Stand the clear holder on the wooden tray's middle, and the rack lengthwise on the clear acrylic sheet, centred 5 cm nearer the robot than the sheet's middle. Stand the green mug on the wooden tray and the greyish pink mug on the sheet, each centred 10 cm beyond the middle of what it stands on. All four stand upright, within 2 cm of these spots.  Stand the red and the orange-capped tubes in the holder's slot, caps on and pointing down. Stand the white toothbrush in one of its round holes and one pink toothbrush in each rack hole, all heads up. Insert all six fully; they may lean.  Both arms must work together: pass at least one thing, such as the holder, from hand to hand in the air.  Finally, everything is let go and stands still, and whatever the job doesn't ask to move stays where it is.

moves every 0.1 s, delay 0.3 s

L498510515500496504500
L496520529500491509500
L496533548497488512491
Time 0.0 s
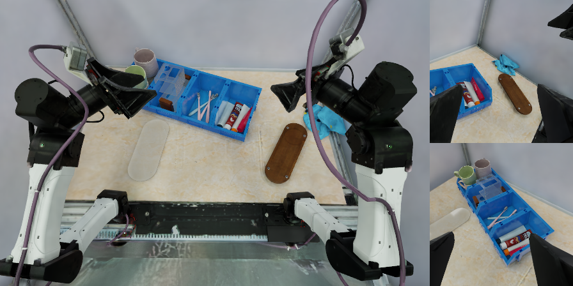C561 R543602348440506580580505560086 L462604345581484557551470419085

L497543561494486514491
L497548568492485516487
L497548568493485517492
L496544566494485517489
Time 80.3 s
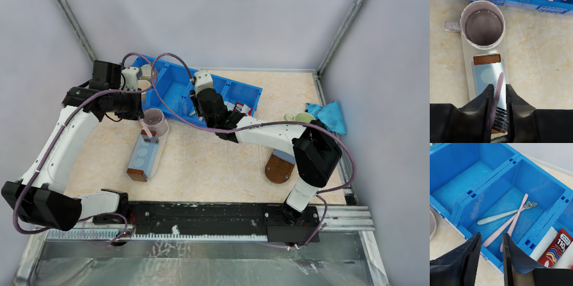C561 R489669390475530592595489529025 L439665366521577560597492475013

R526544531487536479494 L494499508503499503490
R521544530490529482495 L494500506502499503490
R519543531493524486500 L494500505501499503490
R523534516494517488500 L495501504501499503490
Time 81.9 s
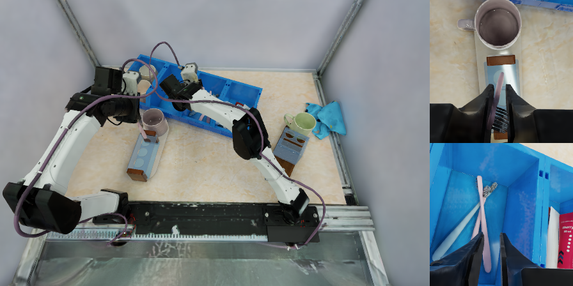C561 R493690411537544582591465478020 L435668367515577562597499477013

R498504500
R499505500
R499504499
R499504499
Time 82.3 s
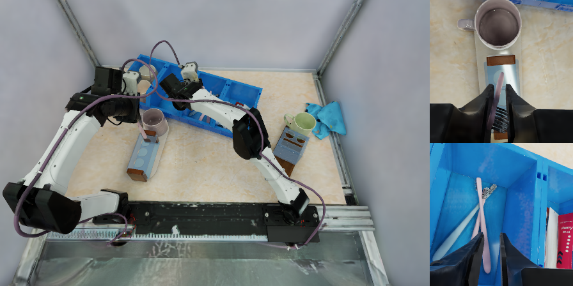C561 R493689412537544582591465477020 L435668367515577562597499477013

R499503499
R499503500
R500502500
R500502500
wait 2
R504516496495504505500 L503509504499500502490
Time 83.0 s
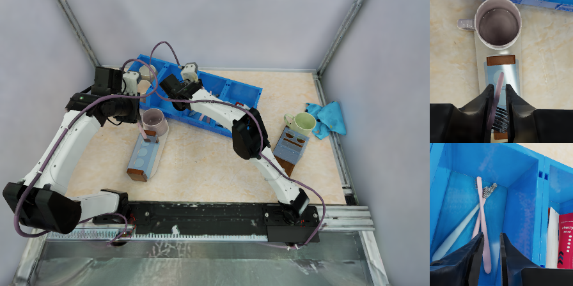C561 R493690412538544582591465477020 L435668367515577562597499477013

R508530492490509509500 L507518507497501504490
R508545498489512511500 L505532510494500504490
R508553505489512511500 L503541511491500504490
R507548506491510509500 L500540510492499503490
R506538503494507508500 L499532510495498502490
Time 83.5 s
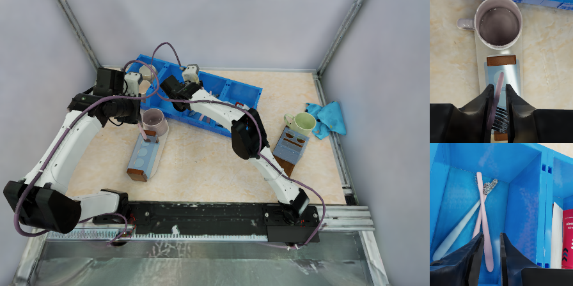C561 R493694411539548579591467475020 L436671368514578561597501477013

R504524499496504506500 L499522506498499501490
R504515496498502505500 L499518504499499501490
R503512496499501505500 L499512502
R502506496500501505500 L500507502
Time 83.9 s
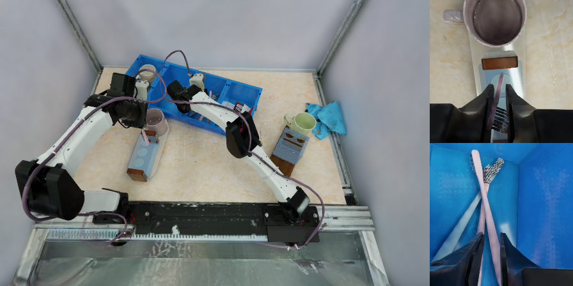C561 R497710414544556571590470468020 L437683369512584553597501476013

R499500496499500506500 L499504502
R501503494498500504500 L499504502
R501503494497500504500 L498504501
R501503494497500503500 L499504501
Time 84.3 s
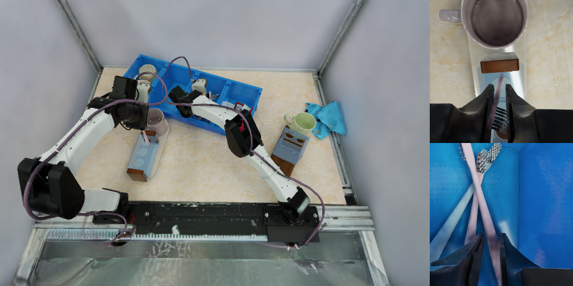C561 R499716413545556570589469467019 L437685369512584553597501476013

R500502494496500503500 L499504501
R501502494496500503500 L499504501
R501502494496500503500 L499504501
R501503494496500503500 L499504501
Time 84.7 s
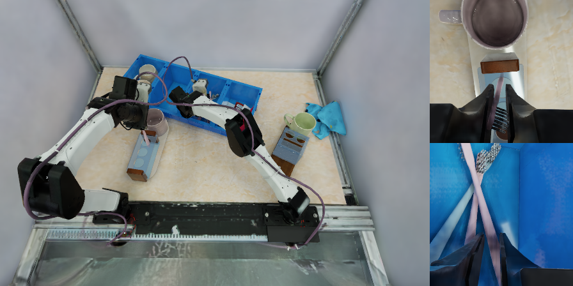C561 R499716413545555570589471466019 L437685369512584553597501476013

R501502494496499502500 L499504501
R500502495496499501500 L499504501
R500502495496499501500 L499504501
R499502496497499500500 L499504501
R500501496 L499504501
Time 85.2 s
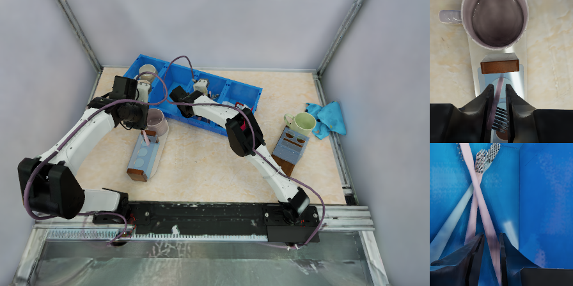C561 R499716413544557570590473466019 L437685369512584553597501476013

R500501496 L499504501
R501501497 L499504500
R502501498 L498504500
R502501499 L499504500
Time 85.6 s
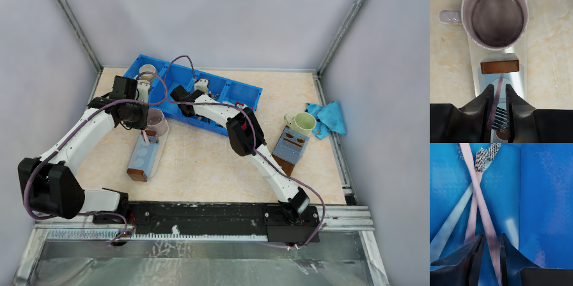C561 R499716413543558569590474466019 L437685370512584553597501476013

R501501499 L499504500
R501501499 L499504500498499501516
L498504500498499501516
R501501499 L498504500498499501515
R501501499
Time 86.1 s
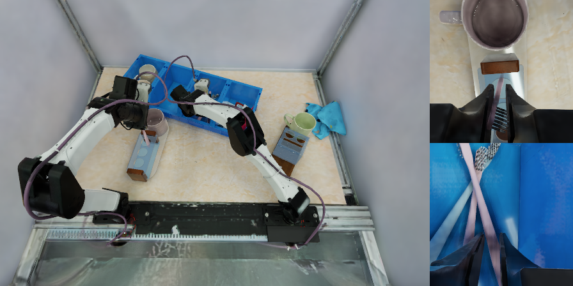C561 R499716412542559569591474466019 L437685370512584553597501476013

R501501499 L501496499
R501501499 L501496498
R501501499 L501496499
R501501499499500498481 L500496499
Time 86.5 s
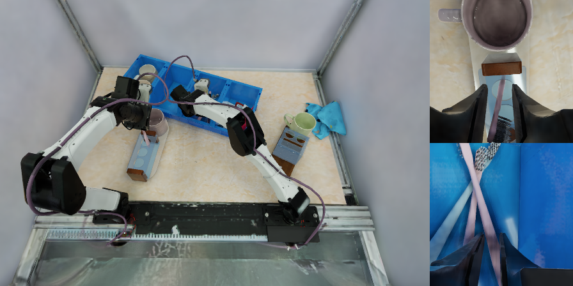C561 R499716412542559569591474466019 L436688370510585551597502477028

R501501499499500498481 L500496499
R502500500500500498487 L500496499
R499501503502500500490 L501497499
R498501504503500500490 L501498499
R498501504503500500490
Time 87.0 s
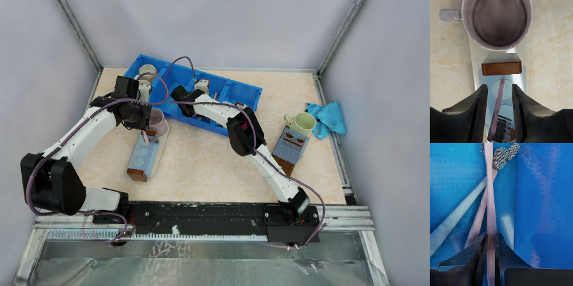C561 R500717411543560567590472468011 L436687370510585551597502477028

R499501503 L498489485497501500500
R499501503 L496477472495501501500
R499501503 L496465473498501500500
R499501503 L498457482503501499500
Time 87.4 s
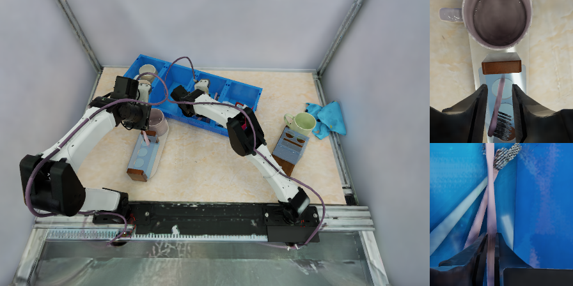C561 R500717411543560567590471468011 L436687369510585551597502477028

R495491503502498499490 L500472490503501499500
R492481503502495497490 L501488494
R489466503503493497490 L509483487493505495500
R487451504505492497490 L516467480489509490500
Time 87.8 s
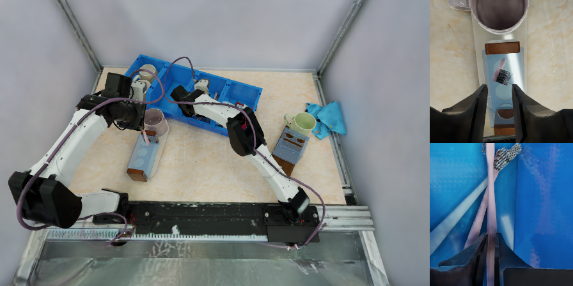C561 R500717411543560567590471468011 L435676364510584553597502478028

R488435505510493498490 L527445490491513479500
R490422506514496499490 L534437499493515472500
R483408510522495501490 L535448504492517466507
R475395514529494504490 L537459505490519463507
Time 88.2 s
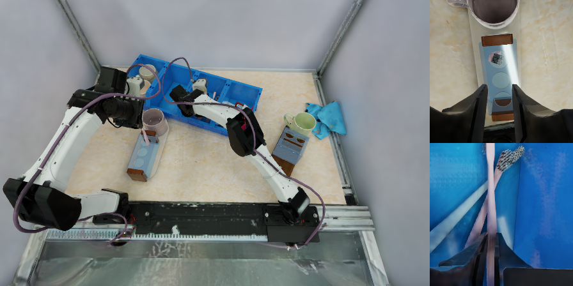C561 R499716411542560568591468473011 L436671361513585551597499476028

R472388499532486507490 L538468504489520461509
R473388480530480507490 L539469504490520459505
R477398464527472507490 L538470507491519459507
R473399462527468511490 L536470508492518460505
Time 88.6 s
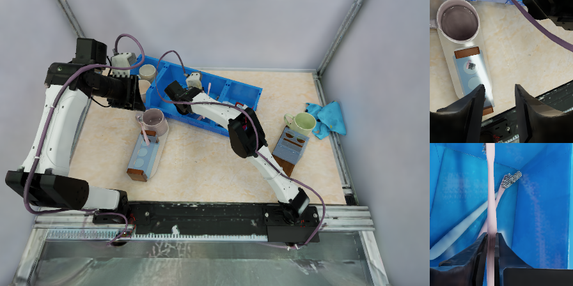C561 R494702413537550578592469476011 L443650365544578545589469467035

R472411463525464512490 L529475510494516466506
R471423463522461511490 L523481510495513472500
R468430463520459511490 L516486505497510480500
R466434460519457511490 L511488501499507487500
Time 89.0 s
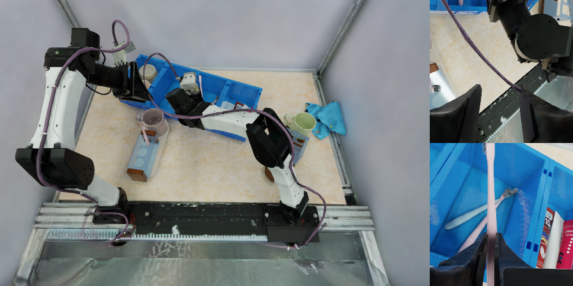C561 R490684399514535593596471497011 L451644369572562531569438462043

R464433457519456511490 L508490499500505491500
R465433454519455511490 L505491499501504493500
R468433454519458512490 L505493500501504494500
R473435454518460512490 L504494500501504494500
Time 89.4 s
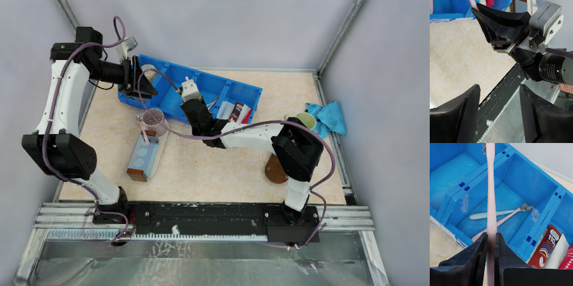C561 R486675389483526595593473524011 L455642371582552524557427461045

R479441462515468511490 L503496500500503495500
R485446469513475510490 L502498500500502496500
R489455480510483509490
R492465486508489507490
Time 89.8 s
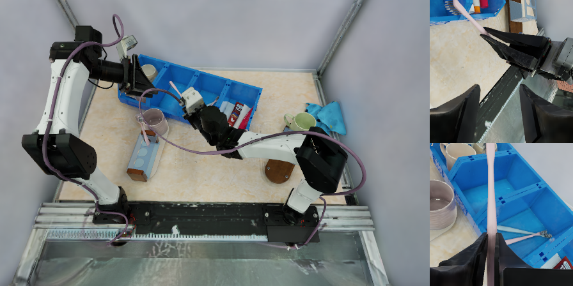C561 R480664375446513583579473556011 L456640371585548522553426459045

R494471491506493506490
R497473494506495506490
R497473494505496506490 L499502501
R498473494505496506490 L499502501
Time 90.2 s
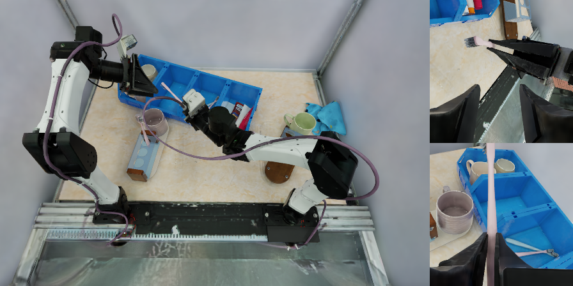C561 R477659370434507575571472565011 L456640370586546521550424458045

R499475496505497506490 L499502501
R499479497504498505490
R499487498502499503490 L500502500
R498497500
